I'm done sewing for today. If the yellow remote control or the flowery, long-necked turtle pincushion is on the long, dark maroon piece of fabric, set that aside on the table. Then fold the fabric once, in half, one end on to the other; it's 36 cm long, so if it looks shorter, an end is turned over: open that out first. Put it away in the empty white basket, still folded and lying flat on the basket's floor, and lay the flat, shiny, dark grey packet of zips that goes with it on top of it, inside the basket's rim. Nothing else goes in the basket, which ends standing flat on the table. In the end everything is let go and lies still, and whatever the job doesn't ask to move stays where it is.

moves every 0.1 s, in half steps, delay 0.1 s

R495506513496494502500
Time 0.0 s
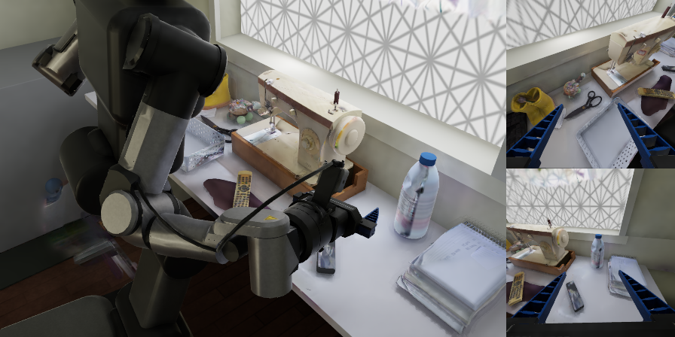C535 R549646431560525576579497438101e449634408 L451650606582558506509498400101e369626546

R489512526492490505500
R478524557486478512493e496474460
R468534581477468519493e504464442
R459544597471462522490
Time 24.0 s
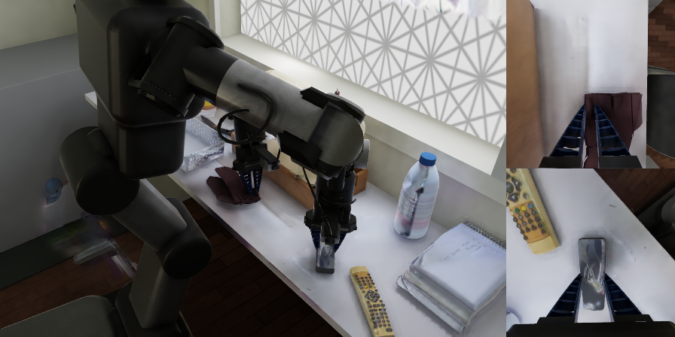C535 R545712460498599490401500515034e531601417 L500712518509594467421487441016e442630574

R501500503500500500466 L496504502500500500485
R499500502500500500466 L497502501502500501485
hold
hold
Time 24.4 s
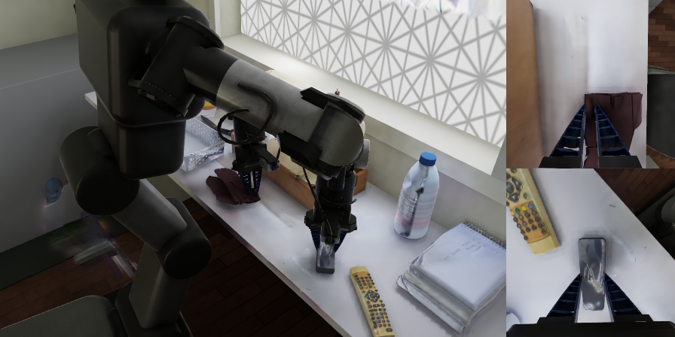C535 R545712460498599490401500515034e531601418 L500712518509594468421487441016e442630574

hold
hold
L495490501498500499490
L490476501
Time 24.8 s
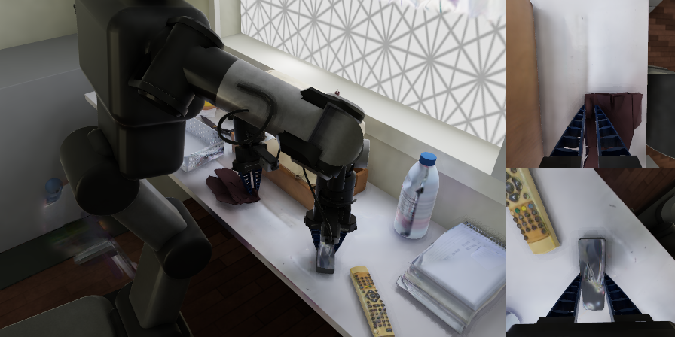C535 R545712460498599490401500515035e531601418 L499712518509594468421487441016e441630575

L485444503495500497490
L484418500492500493490
L480406507493500491490
L477400507492500490490
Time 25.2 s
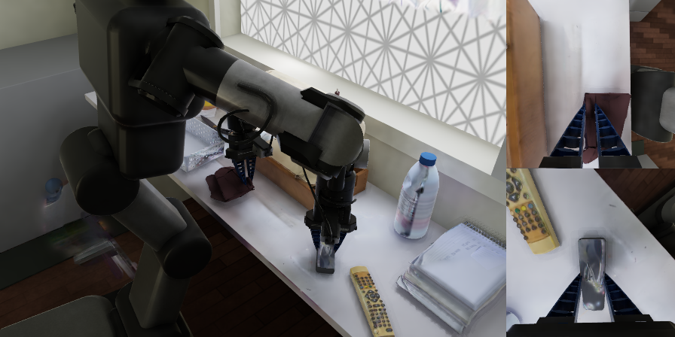C535 R545712460498599490401500515035e531601418 L495700519510593465420486441015e437626581

L477396519488498488490e460446560
L476394530488496488490e453436565
R496490502 L478394545488496488490
R492478505 L479394548486496485490
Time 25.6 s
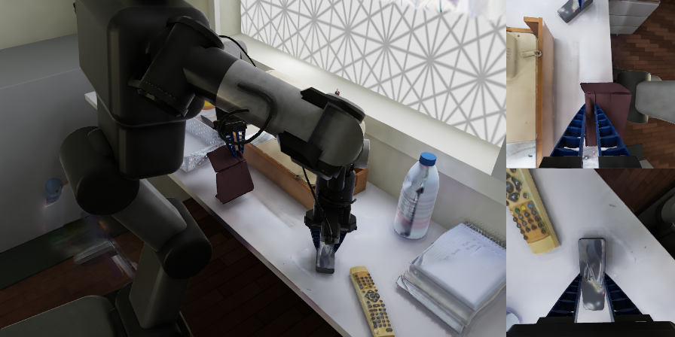C535 R545712460498599490401500514035e531600417 L488679524516589458421486441015e427615593

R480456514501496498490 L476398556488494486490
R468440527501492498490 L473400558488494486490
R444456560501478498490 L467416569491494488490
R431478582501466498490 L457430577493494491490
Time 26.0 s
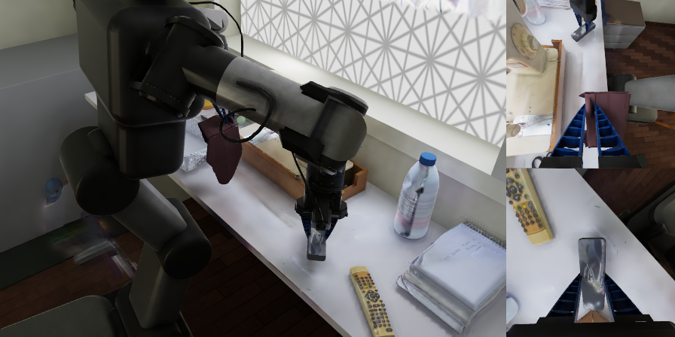C535 R537703466500599489400501508035e532598420 L481657538527582449421488440015e406594601

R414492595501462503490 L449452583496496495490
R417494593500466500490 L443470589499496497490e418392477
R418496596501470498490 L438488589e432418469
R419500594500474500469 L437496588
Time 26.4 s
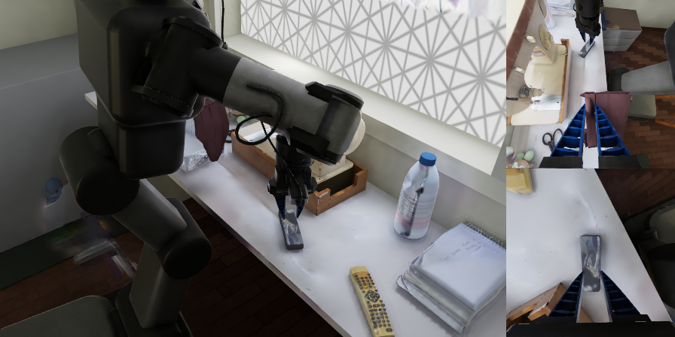C535 R520702486502599490401500483012e533604435 L470649555530580447421490439015e388576598

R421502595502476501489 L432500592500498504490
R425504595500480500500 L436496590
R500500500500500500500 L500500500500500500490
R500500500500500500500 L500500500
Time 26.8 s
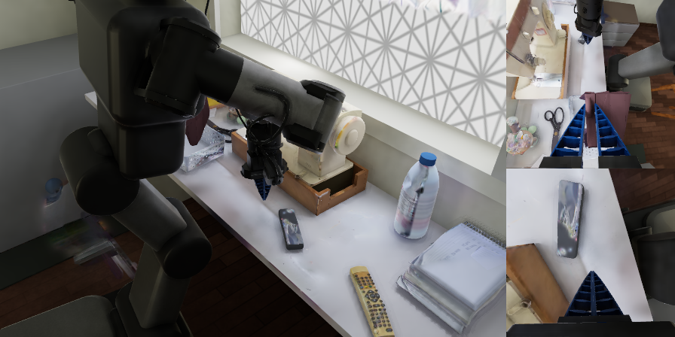C535 R507702501502600491404499471000e530610451 L460650568528580448422488439015e379575593

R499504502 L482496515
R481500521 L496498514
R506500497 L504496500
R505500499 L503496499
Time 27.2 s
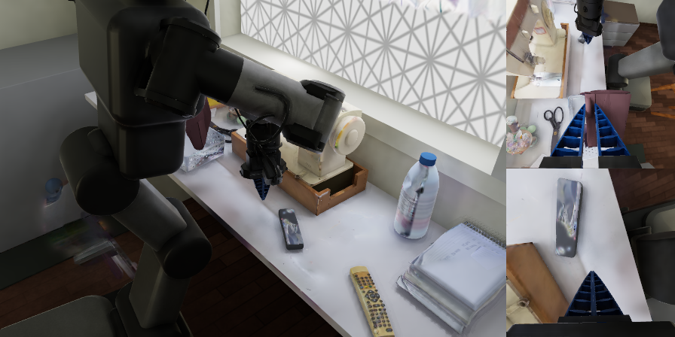C535 R506702501502600491404499471000e530610451 L458650569528580447421487440015e379575593

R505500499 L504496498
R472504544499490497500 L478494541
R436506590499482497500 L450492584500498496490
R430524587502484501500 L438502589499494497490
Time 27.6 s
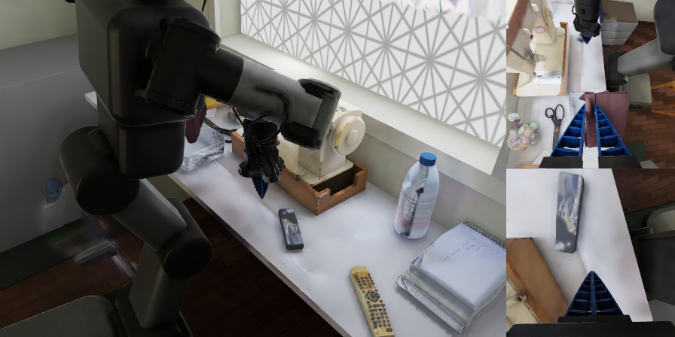C535 R503703507504599490406500467000e528611456 L454649575528580447420488441015e377576592

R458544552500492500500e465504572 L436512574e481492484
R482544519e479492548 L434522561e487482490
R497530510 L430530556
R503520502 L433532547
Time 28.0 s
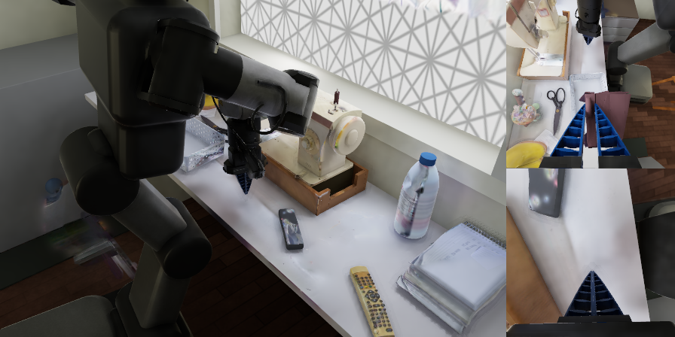C535 R494710517504599491408500462000e521612471 L441652590529580448421489440015e373577589

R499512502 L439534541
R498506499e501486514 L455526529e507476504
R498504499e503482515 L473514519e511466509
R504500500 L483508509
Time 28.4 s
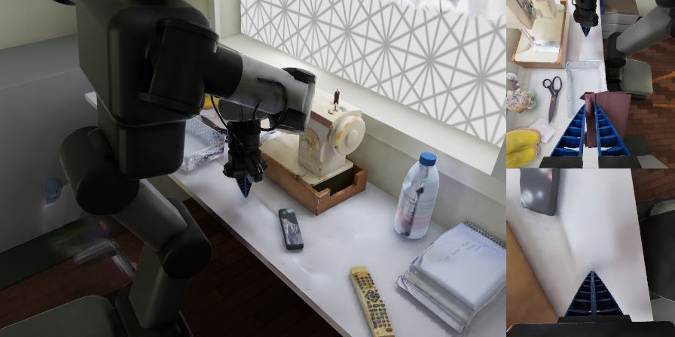C535 R494712517504599490407500462000e521612472 L430658598530580448421490439015e372576588

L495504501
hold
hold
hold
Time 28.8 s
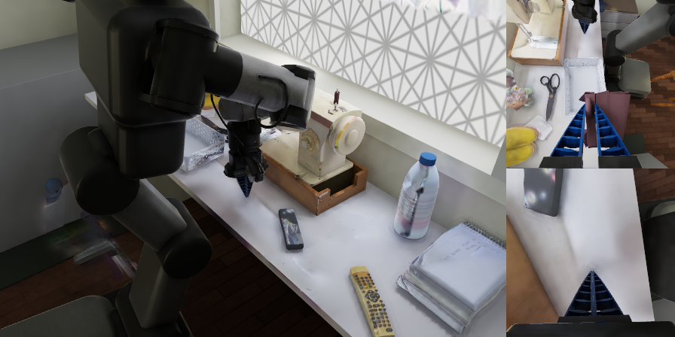C535 R495712517505599490408501462000e521611473 L428659598529580448422488439015e373574589

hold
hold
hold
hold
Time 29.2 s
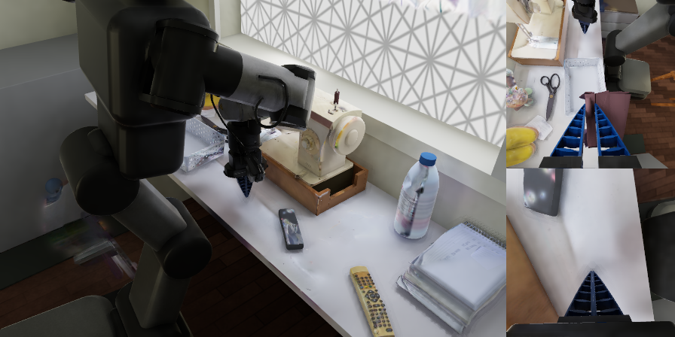C535 R495712517505599490408501462000e521611473 L428659598529580448422489439015e373574589

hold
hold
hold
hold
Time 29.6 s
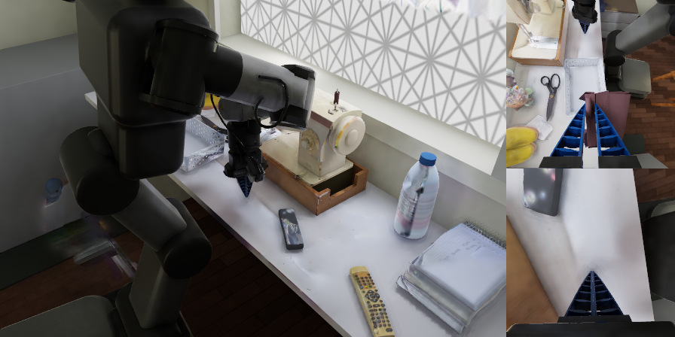C535 R495712517505599490408501462000e521611473 L428659599529580448422489439015e373574589

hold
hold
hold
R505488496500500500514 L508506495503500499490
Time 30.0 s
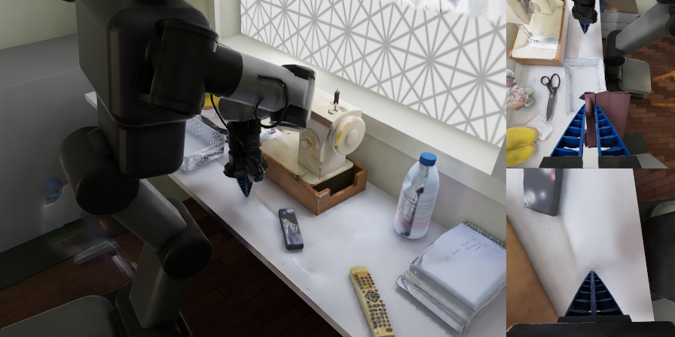C535 R495712517505599490408501462000e521610473 L428659599529580448422489439015e373574589

R508476491500500500508 L514510492
R524454475500502500521 L526524480504500500490
R534436462500502500516 L538538471506498501490e513488510
R559450439501512498525e553440445 L544542465504498500490e520488514
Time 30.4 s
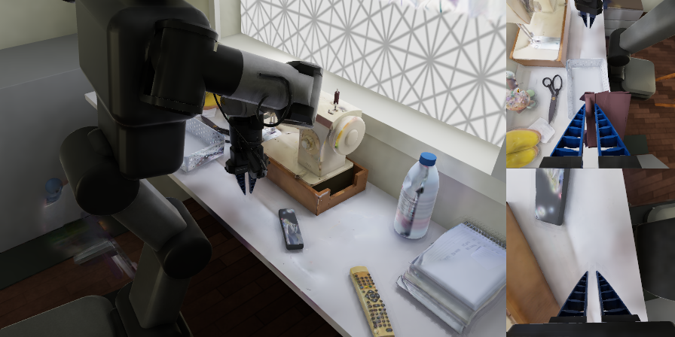C535 R497705513504599490407500462019e525606469 L434662596531582451422492438015e373574589

R571470423501520498517e551444425 L542544464506498501490
R584484408498522496523 L545548466509498501490
R581490410498524499516 L544550465509498501490
R575494412500524500521 L541552466510498503490
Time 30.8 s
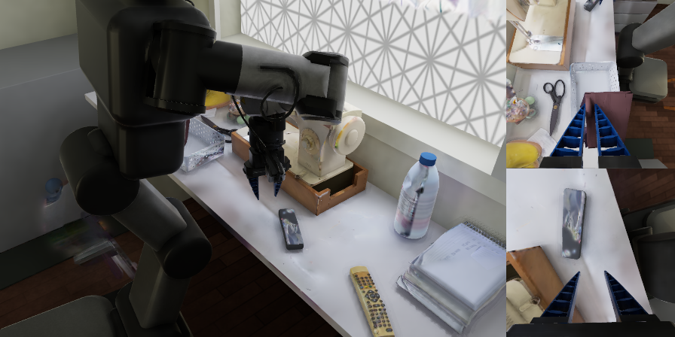C535 R513699496503599490403501477053e535596452 L445673589532585458424496435015e378574593

R570496413500522500514 L542552469511498502490
R549498436499516502512 L543552470512500500490
R532498458497510501506 L543554467511498502490
R516500481 L542554469512498503490
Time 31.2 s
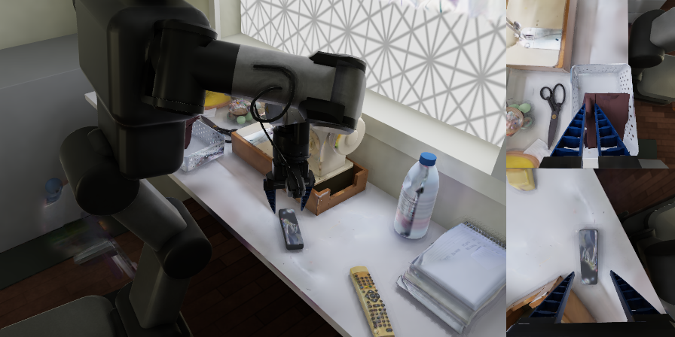C535 R523698483502599489401500488070e538592438 L452683584531588465426499433015e383579596

R507500492e497506485 L541556471513500501490
R500502496e497508489 L533558475513500501490
L524558479512500503490
L514560480511500504490
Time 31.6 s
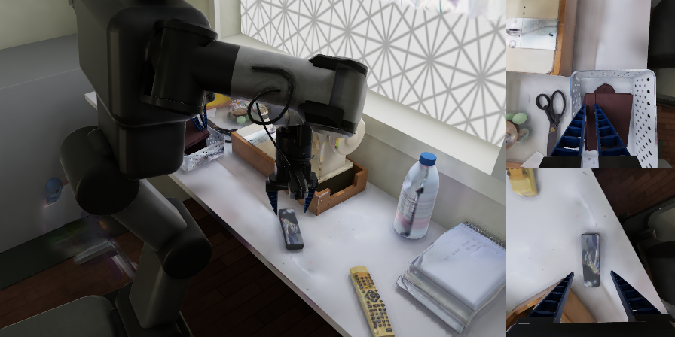C535 R524698482501599489401500489071e537592436 L460695580530592475427506432015e386592596

L510562483511498504490
L504552489507498504490
L505538491503500502490
L502524497
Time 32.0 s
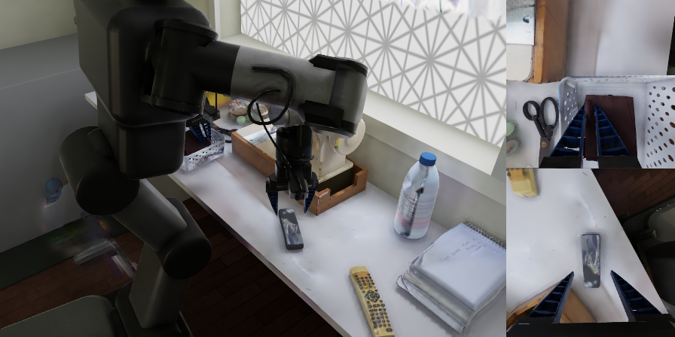C535 R524698482502599489401500489071e537592436 L462706577528594482428509431015e388604593

L499516495
L497508498e498514492
L497506498e497510494
L498504499
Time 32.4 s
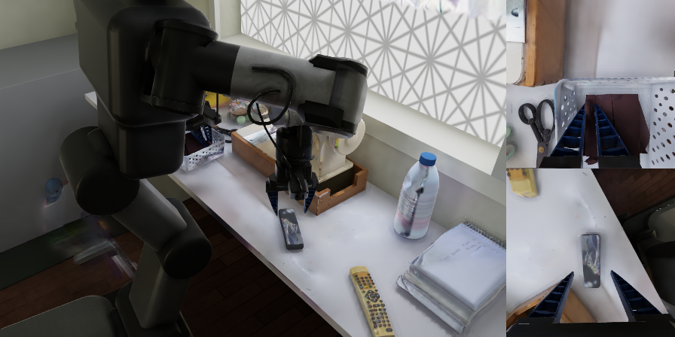C535 R524698482502599489401500489071e537592436 L462708577528594483428509432015e389607592

L498504499
L497502498
L497502498
L497502501
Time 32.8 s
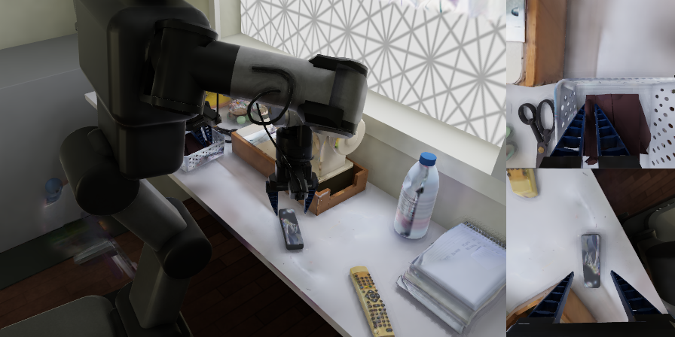C535 R524698482502599489401500489071e537592436 L462708577528594483428509431015e388607592

L498502499
L498502499
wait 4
R500506500 L496494502
R501512498 L492486505497500501490
R499530497502502501500 L487466513494502499490
R498544496 L486450520492502498490
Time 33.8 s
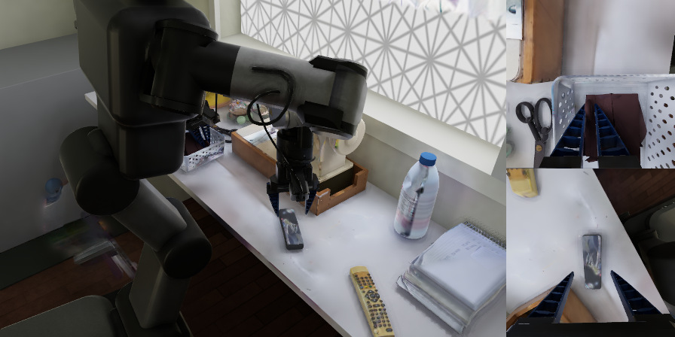C535 R525700482502599489401501490071e537593436 L461707577527594480427507432015e388604592

R497546494 L482440527491502499490
R496544495 L479436527489502498490
R495538497 L476434532488502497490
R495532497 L471434534485504498490
